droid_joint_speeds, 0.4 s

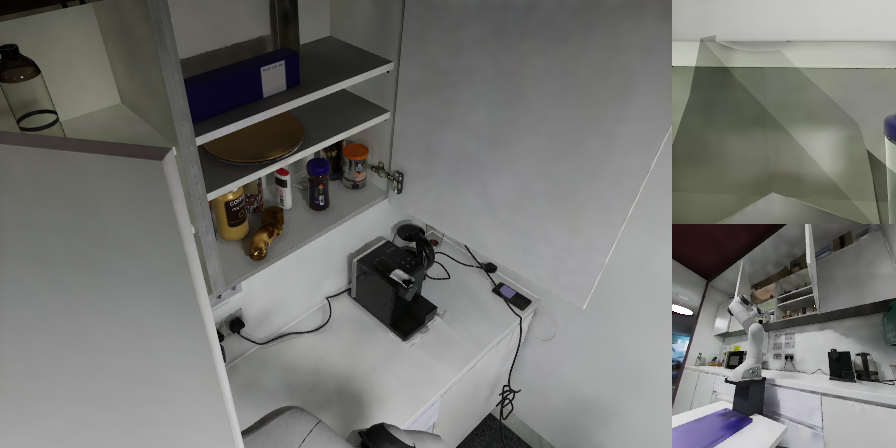R joints -44 -43 60 -102 10 158 71, 470 386 788, 98 9 -16, 10 -100 1, 51. Camera -359 496 1584, 58 -49 -64, -65 -76 0

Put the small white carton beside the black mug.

[-0.18, 0.05, 0.14, 0.10, -0.01, 0.03, 0.01, 0.43]
